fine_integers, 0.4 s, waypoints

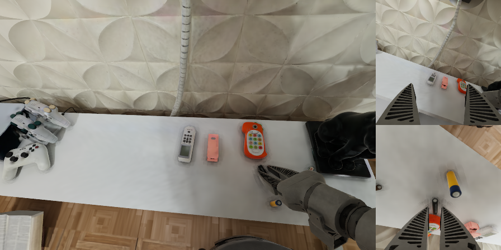R 548 44 26, 50 26 -82, -47 88 0, 28. L 342 276 228, 92 2 -39, 14 -94 30, 119. Camera 408 233 565, 47 11 -87, 9 -99 -8
54765,4446,2591,-6121,24732,1882,2783,34231,27623,22818,24477,4305,16316,11910

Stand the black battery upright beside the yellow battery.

54743,4384,2165,-6106,24722,1856,1860,34231,27623,22818,24477,4305,16316,11912
